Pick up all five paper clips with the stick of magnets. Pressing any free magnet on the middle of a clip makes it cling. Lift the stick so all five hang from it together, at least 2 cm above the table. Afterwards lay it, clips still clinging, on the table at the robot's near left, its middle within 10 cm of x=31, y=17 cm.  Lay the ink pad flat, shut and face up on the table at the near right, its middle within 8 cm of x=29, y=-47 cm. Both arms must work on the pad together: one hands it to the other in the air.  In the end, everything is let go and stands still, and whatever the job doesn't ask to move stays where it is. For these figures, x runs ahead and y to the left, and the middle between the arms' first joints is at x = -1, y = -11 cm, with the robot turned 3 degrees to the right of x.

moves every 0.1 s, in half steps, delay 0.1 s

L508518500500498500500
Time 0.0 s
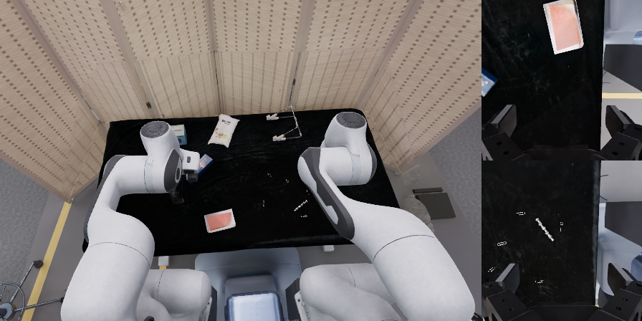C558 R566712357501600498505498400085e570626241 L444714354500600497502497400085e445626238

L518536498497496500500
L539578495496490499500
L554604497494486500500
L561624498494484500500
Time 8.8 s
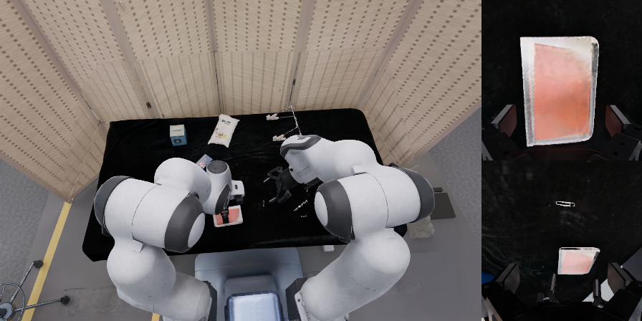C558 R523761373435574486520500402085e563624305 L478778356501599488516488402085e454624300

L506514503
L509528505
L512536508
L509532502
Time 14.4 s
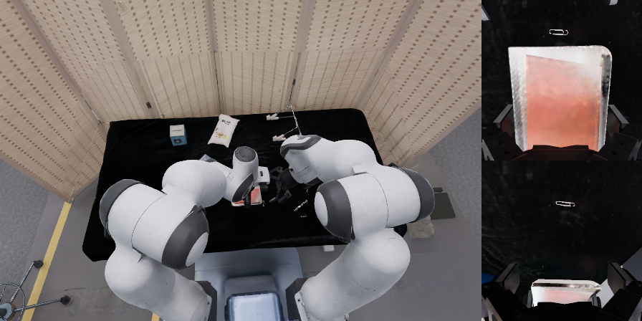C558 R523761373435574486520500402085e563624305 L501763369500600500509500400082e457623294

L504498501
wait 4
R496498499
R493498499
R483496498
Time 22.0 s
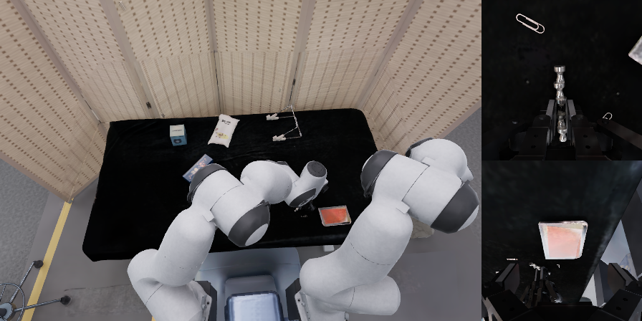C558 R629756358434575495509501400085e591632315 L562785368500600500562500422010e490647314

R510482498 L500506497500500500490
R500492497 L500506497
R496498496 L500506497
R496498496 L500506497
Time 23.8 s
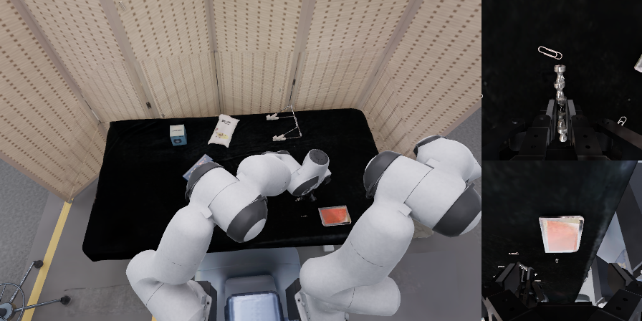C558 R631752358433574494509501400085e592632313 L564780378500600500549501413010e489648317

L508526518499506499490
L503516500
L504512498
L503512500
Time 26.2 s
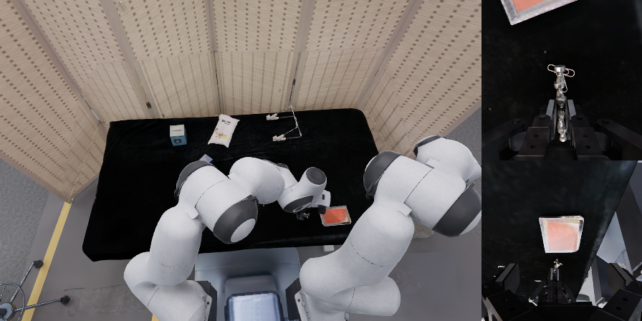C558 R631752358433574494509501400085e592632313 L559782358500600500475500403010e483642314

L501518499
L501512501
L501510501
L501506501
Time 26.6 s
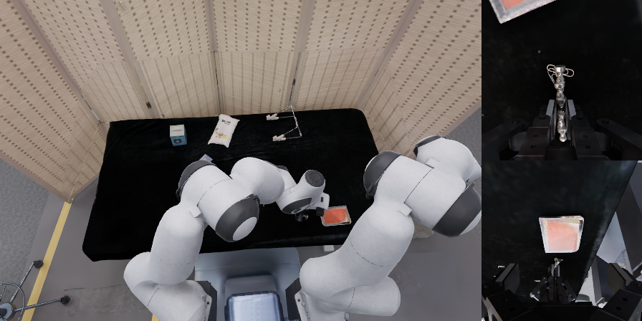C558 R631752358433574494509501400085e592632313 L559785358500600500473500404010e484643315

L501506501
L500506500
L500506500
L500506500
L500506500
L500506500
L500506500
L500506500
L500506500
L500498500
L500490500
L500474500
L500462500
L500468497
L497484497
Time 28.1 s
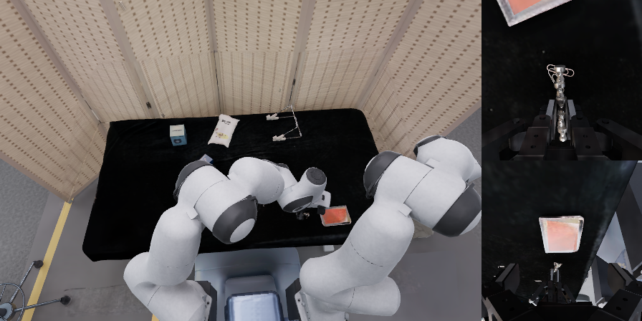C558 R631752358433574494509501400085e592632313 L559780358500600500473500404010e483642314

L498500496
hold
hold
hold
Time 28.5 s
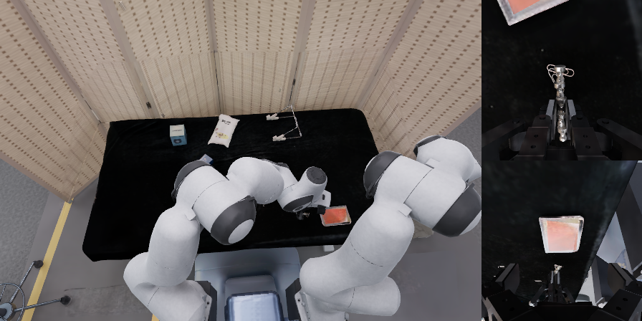C558 R631752358433574494509501400085e592632313 L559779358499600500473500404010e482641313

hold
hold
L497496519500494500490
L492496539500486500490
L483498582500472500490
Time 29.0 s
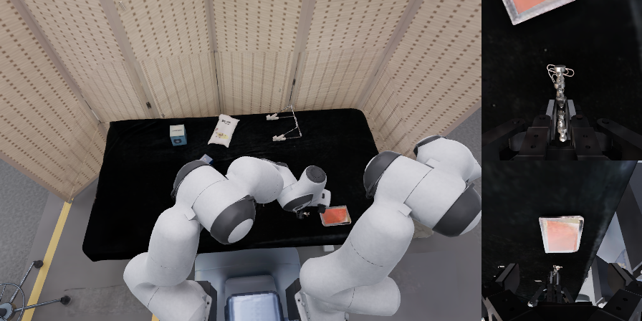C558 R631752358433574494509501400085e592632313 L558779360500600500476500403010e482641314

L478500609499460501490
L476502626499456501490
L477502624500456503490
L483510606501460501490
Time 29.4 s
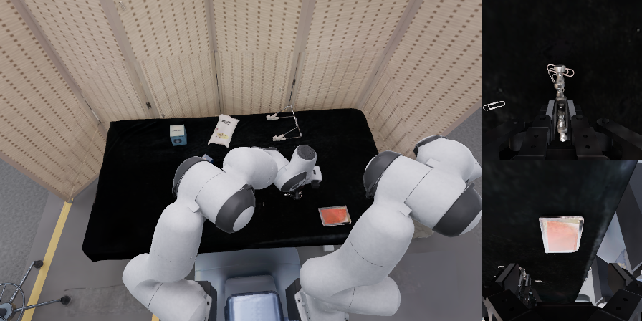C558 R631752358433574494509501400085e592632313 L553779383500600499506499400010e481646321

L485516591500466500490
L492520554499480501490
L496522529499490501490
L504518504
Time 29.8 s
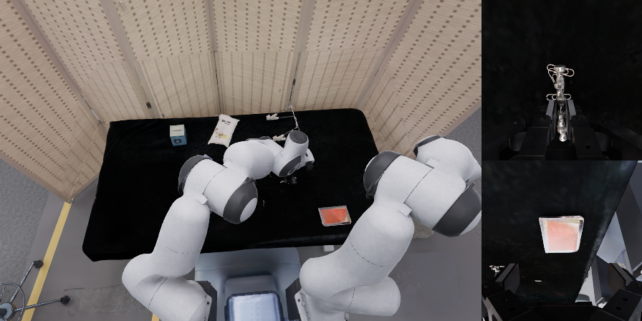C558 R631752358433574494509501400085e592632313 L550782399500600499526499403010e483654327

L501518501
L499512501
L499510501
L500508500
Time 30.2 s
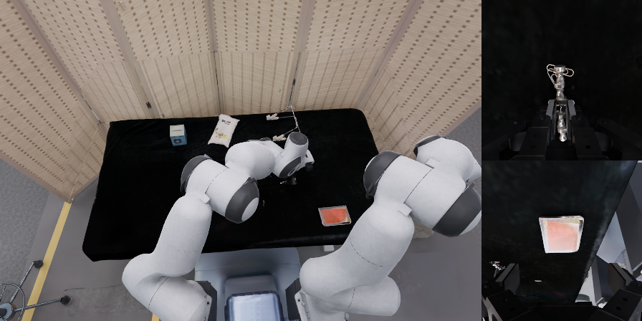C558 R631752358433574494509501400085e592632313 L550785399500600499527499404010e483655328

L500508500
L500506500
L500506500
L500506500
L500506500
L500506500
L500506500
L500506500
L500506500
L499500501
L497492503
L471476517501494501490
L445462531500488500490
L420472544499482501490
L416492546499482501490
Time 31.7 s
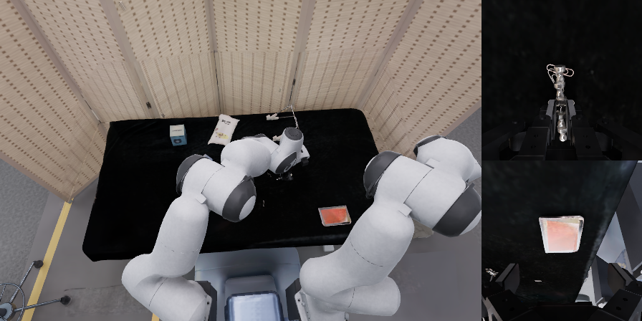C558 R631752358433574494509501400085e592632313 L543780404500600500534500406010e481653328

L445516531500488500490
L475520515501494499490
L497520503
L500518500
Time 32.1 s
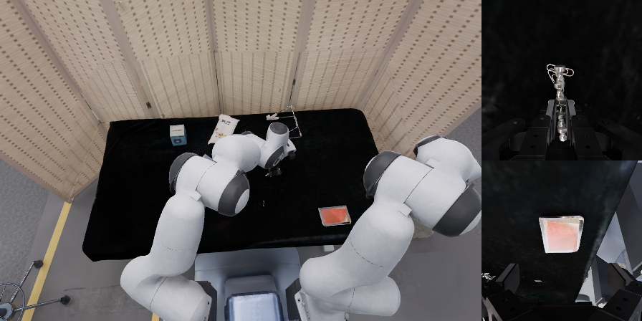C558 R631752358433574494509501400085e592632313 L532783410500600500541500409010e477653330

L500510503
L500506503
L499506501
L500506500
L500506500
L500506500
L500506500
L500506500
L500506500
L500506500
L500506500
L500506500
L499500499
L498492496
L495478466500508500490
L492462437500518500490
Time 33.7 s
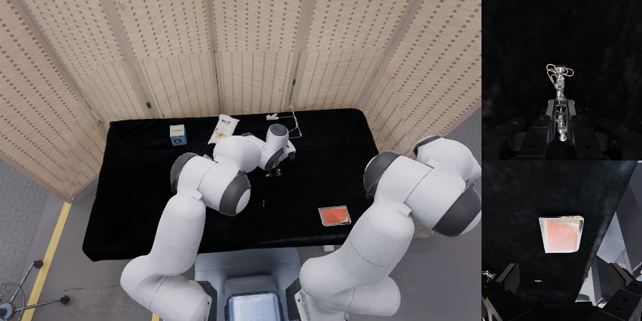C558 R631752358433574494509501400085e592632313 L532784409500600500540500408010e477653330

L489464396500530500490
L485478376500536500490
L483500372500534500490
L484506383503532500490
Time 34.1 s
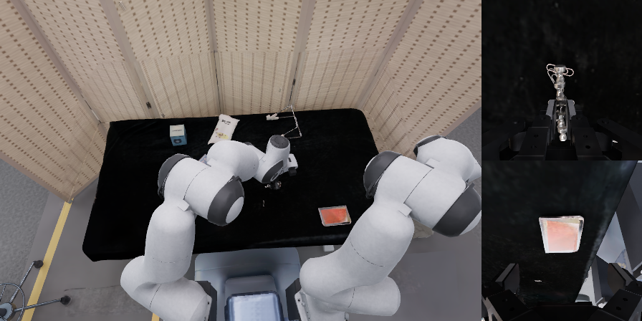C558 R631752358433574494509501400085e592632313 L530779388500600499518499402010e474641321

L487512421503524500490
L493516448501516499490
L496518483500508500490
L499518499
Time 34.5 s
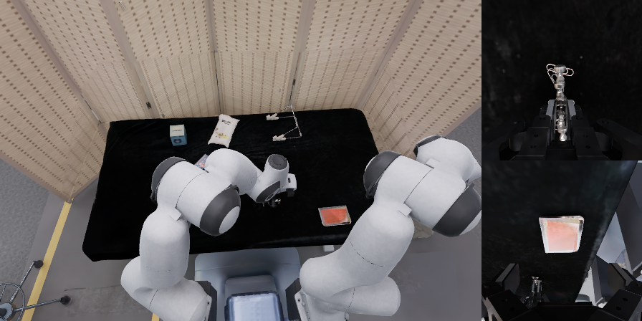C558 R631752358433574494509501400085e592632313 L528782372500600499502499400010e472637315

L502514504
L500512503
L500506500
L500506500
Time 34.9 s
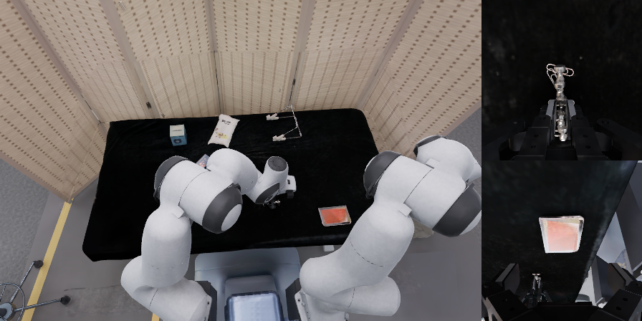C558 R631752358433574494509501400085e592632313 L528785372500600499502499400010e473637316

L500504500
L500504500
L500504500
L499504501
L500504500
L500504500
L500504500
L500504500
L497498500
L496490499
L474460496
L453434490
L414430482
L394448475
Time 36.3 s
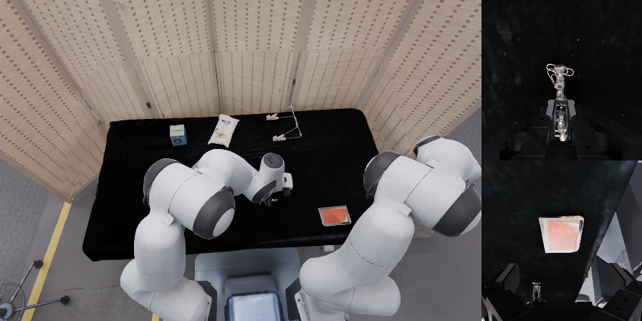C558 R631752358433574494509501400085e592632313 L522776371500600500502500400010e468632311

L378480471
L378492474
L377498473
L375498474
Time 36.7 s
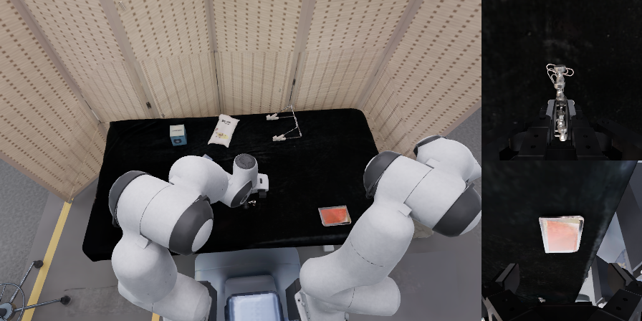C558 R631752358433574494509501400085e592632313 L497772366499600499502499400010e457625300

L375496474
L375496474
L377498475
L377498475
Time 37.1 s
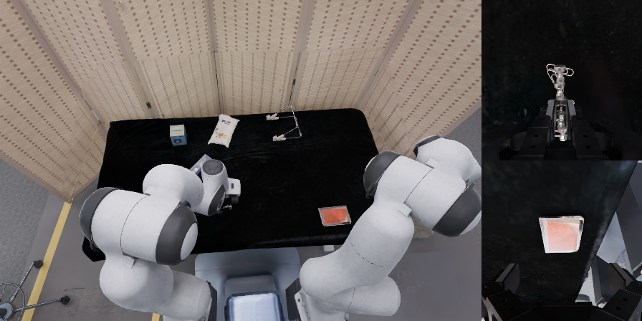C558 R631752358433574494509501400085e592632313 L470772361500600499502499400010e450621292

L377502475
L380506475
L395518479
L414526485
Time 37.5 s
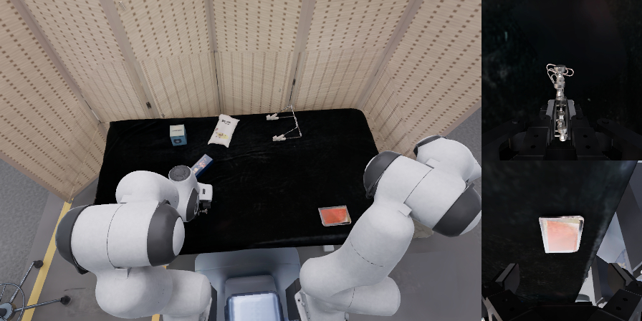C558 R631752358433574494509501400085e592632313 L445773356500600499502499400010e444620288

L453524493
L479514497
hold
hold
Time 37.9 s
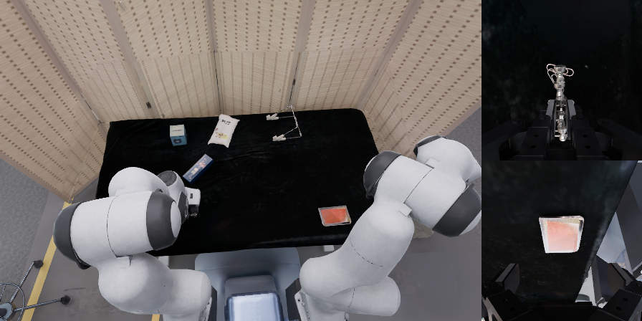C558 R631752358433574494509501400085e592632313 L435777354500600500502500400010e442621292

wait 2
L500504500
L500510500
L500524500
L500534500
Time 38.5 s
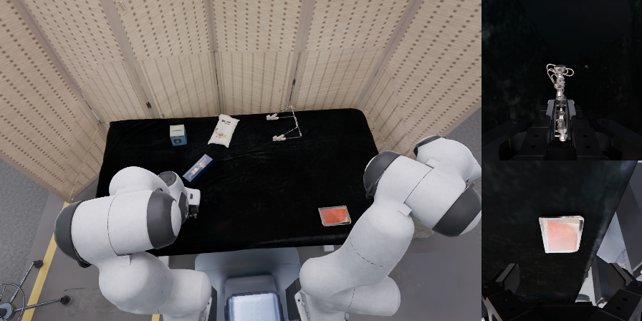C558 R631752358433574494509501400085e592632313 L435778354500600500502500400010e442622294

L500532503
L502524504
L500512503
L500508500
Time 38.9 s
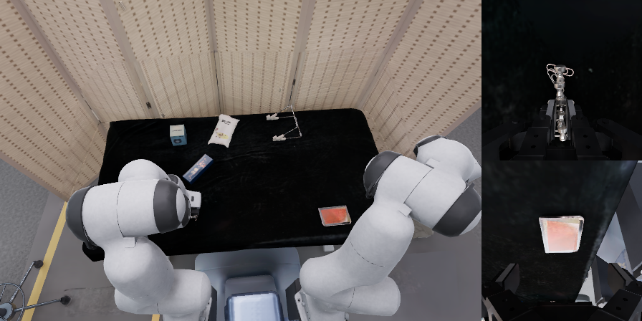C558 R631752358433574494509501400085e592632313 L435784354500600500502500400010e442624301

L500504500500500500540
L501502501500500500540
L500502500500500500539
L500502500500500500531
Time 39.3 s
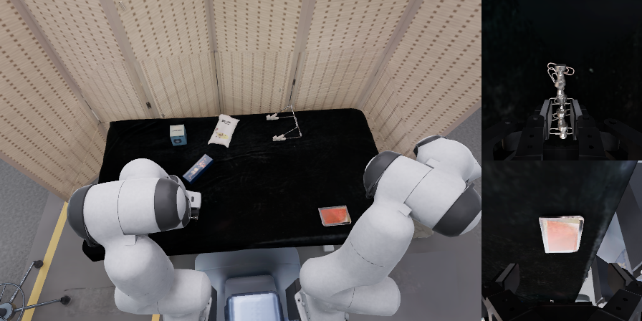C558 R631752358433574494509501400085e592632313 L435784354500600500502500400023e442624302

L501502499500500500523
L501500501500500500514
L500500500500498500506
hold
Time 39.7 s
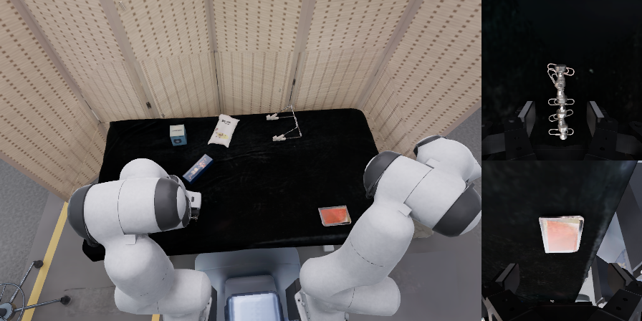C558 R631752358433574494509501400085e592632313 L435784354500600500502500400050e442624303

hold
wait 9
L500492500
L500484500
L501452499
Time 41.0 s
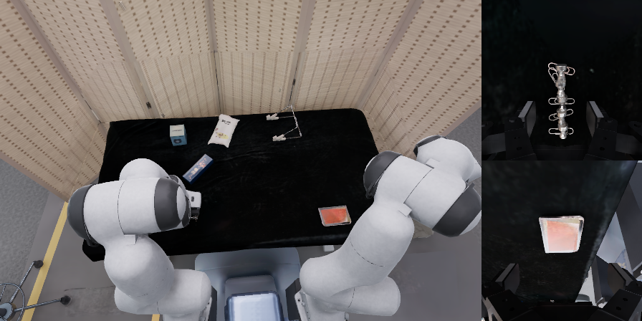C558 R631752358433574494509501400085e592632313 L435784354500600500503500400050e442624300

L501426499
L500406497
L498406496
L498438496
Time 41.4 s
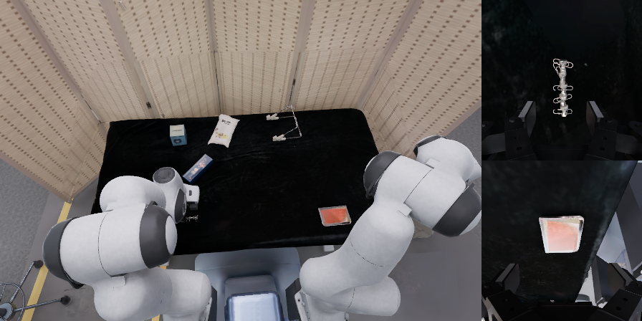C558 R631752358433574494509501400085e592632313 L435769355500600500503500400050e442619282

L500466497
L501494499
hold
hold
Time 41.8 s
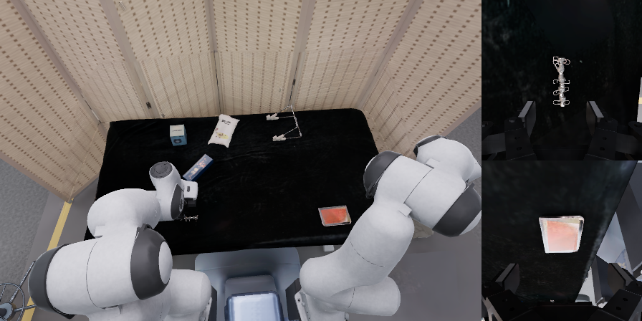C558 R631752358433574494509501400085e592632313 L435762354500600500503500400050e441619272

hold
hold
hold
hold
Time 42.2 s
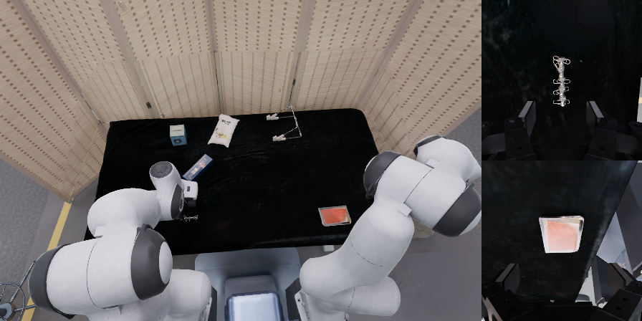C558 R631752358433574494509501400085e592632313 L435762354500600500503500400050e441619272

hold
hold
hold
hold
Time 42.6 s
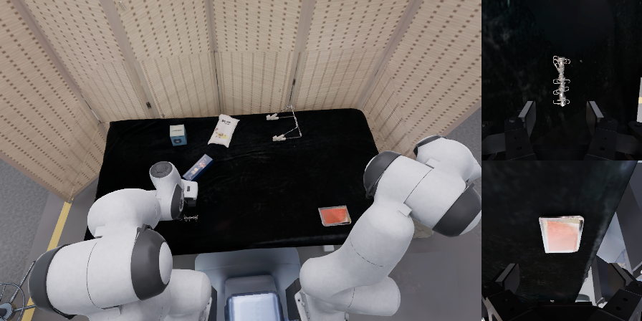C558 R631752358433574494509501400085e592632313 L435762354500600500503500400050e441619271

hold
hold
hold
hold
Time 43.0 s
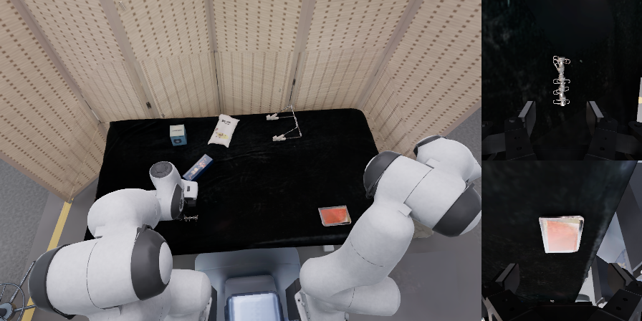C558 R631752358433574494509501400085e592632313 L435762354500600500503500400050e441619271

done
